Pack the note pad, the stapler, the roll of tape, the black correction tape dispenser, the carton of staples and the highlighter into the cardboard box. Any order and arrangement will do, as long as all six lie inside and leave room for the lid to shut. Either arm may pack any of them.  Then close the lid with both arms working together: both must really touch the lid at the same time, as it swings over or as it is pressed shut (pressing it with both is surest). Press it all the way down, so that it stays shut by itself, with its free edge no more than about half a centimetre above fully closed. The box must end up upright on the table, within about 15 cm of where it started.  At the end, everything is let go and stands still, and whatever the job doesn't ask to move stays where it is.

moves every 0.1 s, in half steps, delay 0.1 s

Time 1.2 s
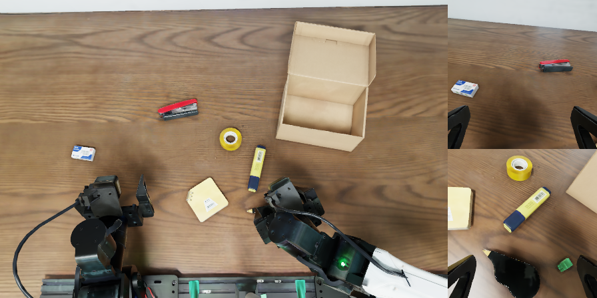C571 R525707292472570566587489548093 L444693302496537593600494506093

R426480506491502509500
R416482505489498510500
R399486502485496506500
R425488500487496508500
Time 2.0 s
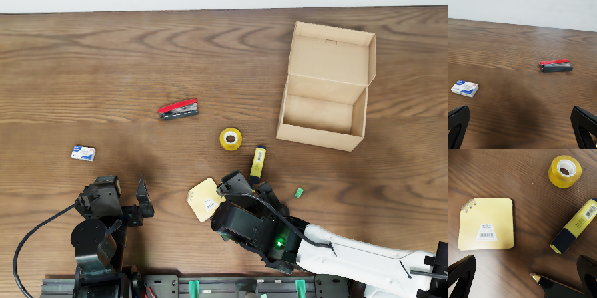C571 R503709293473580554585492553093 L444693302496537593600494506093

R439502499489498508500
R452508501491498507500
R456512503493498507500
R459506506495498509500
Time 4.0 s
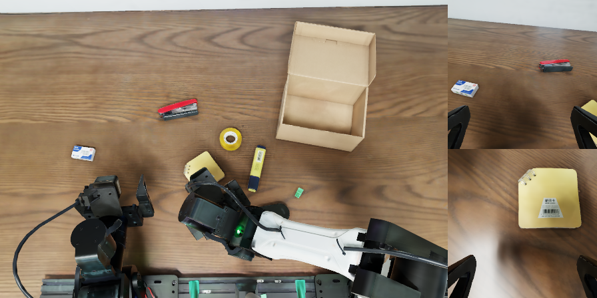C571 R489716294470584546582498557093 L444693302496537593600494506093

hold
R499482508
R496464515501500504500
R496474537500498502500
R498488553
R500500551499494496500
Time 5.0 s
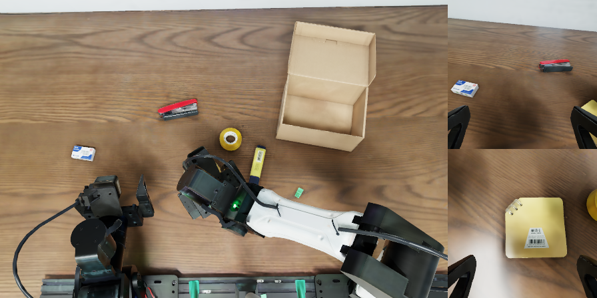C571 R487714305470584545583500556093 L444693302496537593600494506093

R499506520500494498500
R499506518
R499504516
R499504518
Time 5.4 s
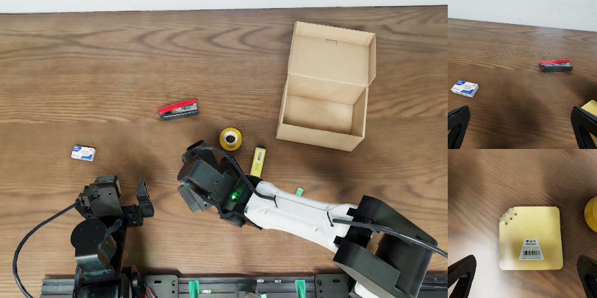C571 R487715309469584545583500556093 L444693302496537593600494506093

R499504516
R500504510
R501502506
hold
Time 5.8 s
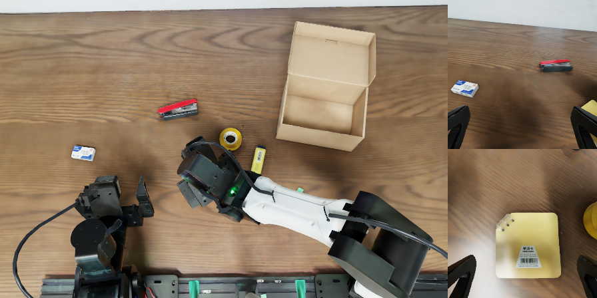C571 R486715311469584545582500557093 L444693302496537593600494506093

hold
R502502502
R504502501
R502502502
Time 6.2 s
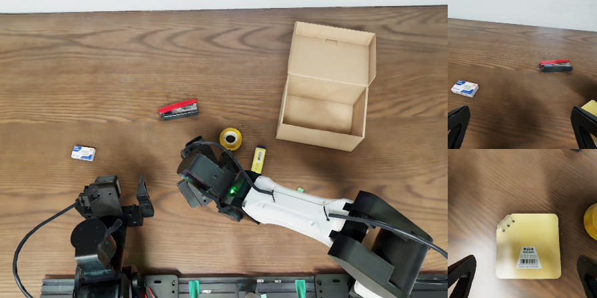C571 R486715311469584545582500557093 L444693302496537593600494506093

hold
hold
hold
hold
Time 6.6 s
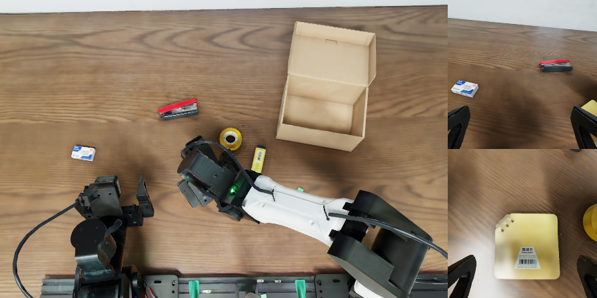C571 R486715311469584545581499558093 L444693302496537593600494506093

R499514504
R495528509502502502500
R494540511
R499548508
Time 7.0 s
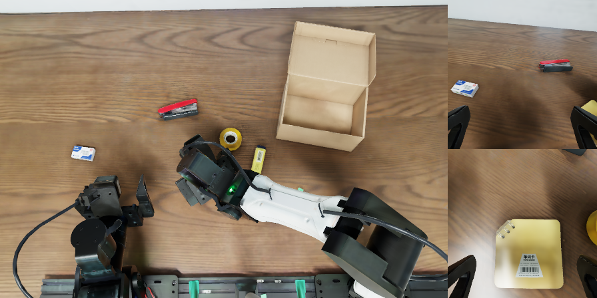C571 R484717313467583546582500558093 L444693302496537593600494506093

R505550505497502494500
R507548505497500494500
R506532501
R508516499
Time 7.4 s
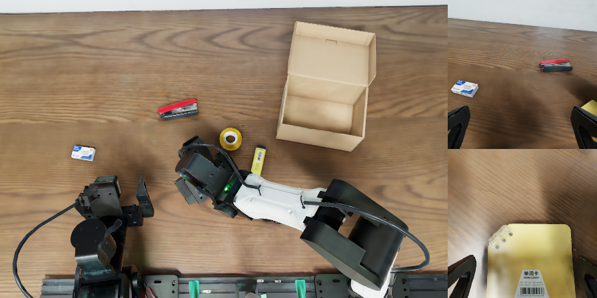C571 R483724314469583546582499558093 L444693302496537593600494506093

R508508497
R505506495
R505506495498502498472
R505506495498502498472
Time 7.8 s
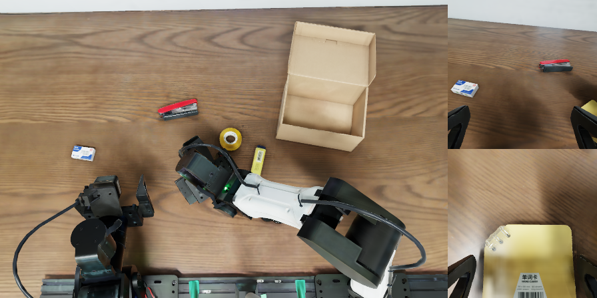C571 R484724315469583546582499558086 L444693302496537593600494506093

R505506495498500498487
R505506495498500498488
R505506495500500498488
R505506495
R505506495
R508480497500500500490
R508456499
R528426510498506502490
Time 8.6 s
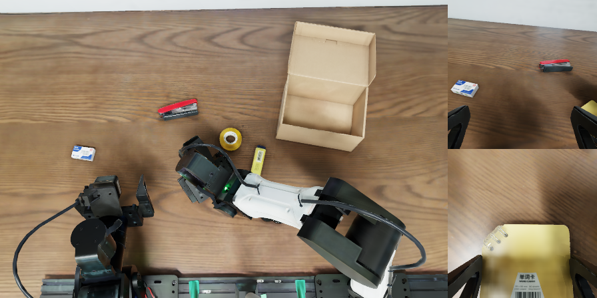C571 R484724314470584545582498558079 L444693302496537593600494506093

R537396527499512506490
R548372551498522512490
R551356565498528514490
R555356568499534516490
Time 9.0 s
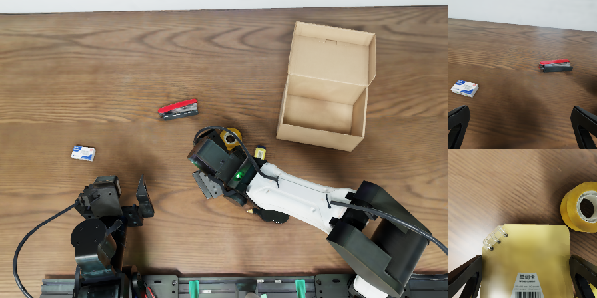C571 R496716315479590539586497552079 L444693302496537593600494506093

R557362566500536514490
R554374560502530514490
R549382557504524514490
R527408540508514515490
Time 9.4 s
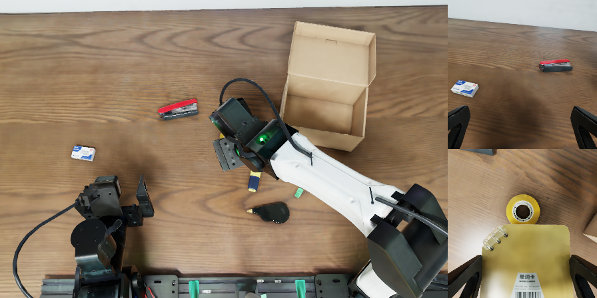C571 R509702324487592537593499535079 L444693302496537593600494506093

R502430526510508515490
R490448512510502513490
R487452510510502511490
R487454510510502511490
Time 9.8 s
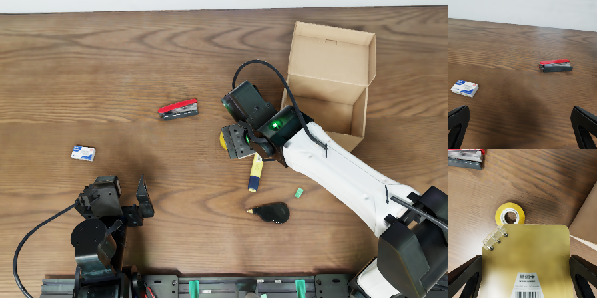C571 R512697327487592537595500531079 L444693302496537593600494506093

R489452510510502511490
R491458507507502509490
R495472505505500505490
R498490502
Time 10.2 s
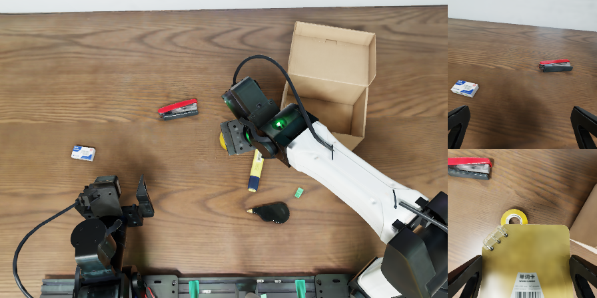C571 R511692328484590541595503531079 L444693302496537593600494506093

hold
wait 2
R520502509498504498490
R539504518498508498490
R562508533496518499490
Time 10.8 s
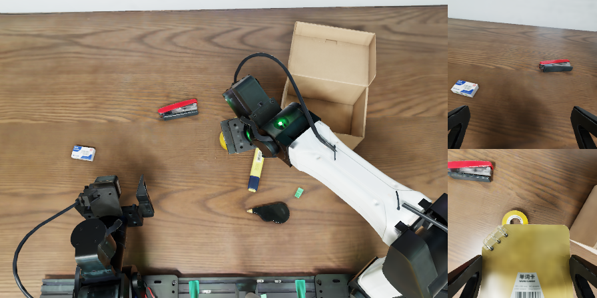C571 R512691329484590540595504530079 L444693302496537593600494506093

R573512539491522497490
R574516535489522496490
R571512540491526495490
R569514542491530495490
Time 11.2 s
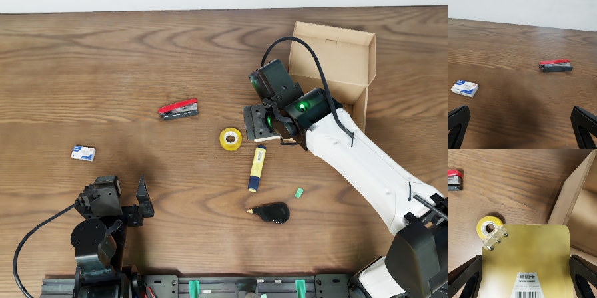C571 R524691335490591539599504517079 L444693302496537593600494506093

R567520540491530495490
R571524540491532493490
R575524541491534493490
R576524543491532493490
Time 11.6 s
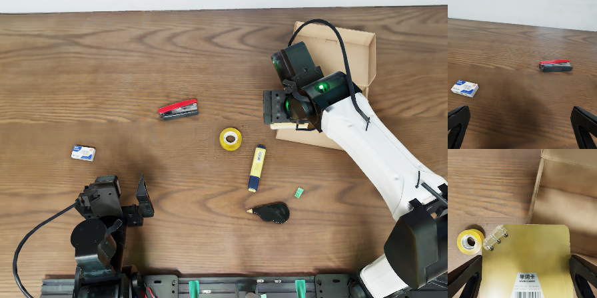C571 R535691340496593537600504501079 L444693302496537593600494506093

R579534542493530491490
R579546540495528491490
R557542528495520491490
R547560517493512491490
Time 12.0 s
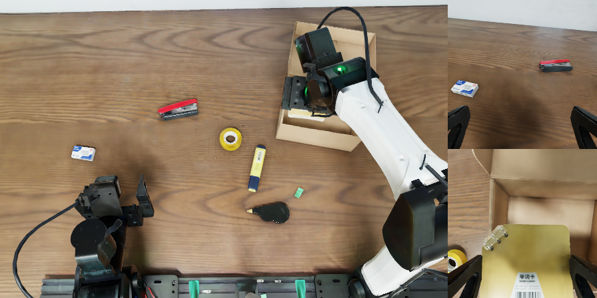C571 R547693346503594535599502485079 L444693302496537593600494506093

R544578507491506491490
R538576500489504492490
R537590490484502490490
R528592496489498492490
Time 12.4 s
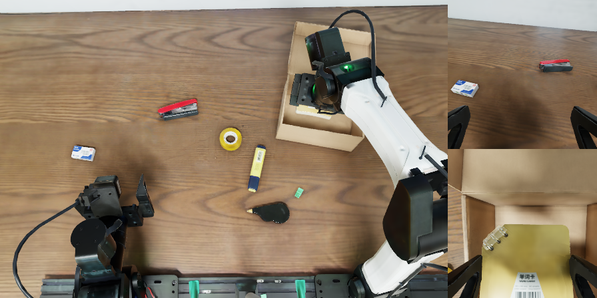C571 R552698350505593535598503480079 L444693302496537593600494506093

R523602494489498492490
R520610489487498492490
R516610483487498492490
R515608481487498494490
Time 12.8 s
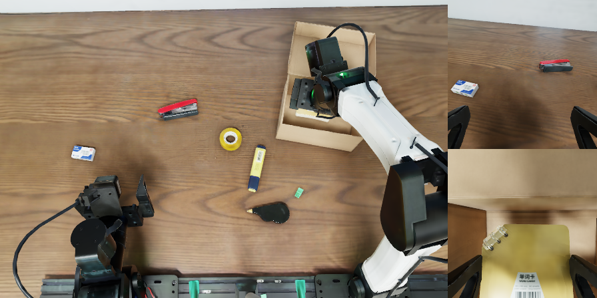C571 R553707352505593537598503480079 L444693302496537593600494506093

R515598479489498494490
R515590479487498494490
R515572477487498492490
R515556477487498494490
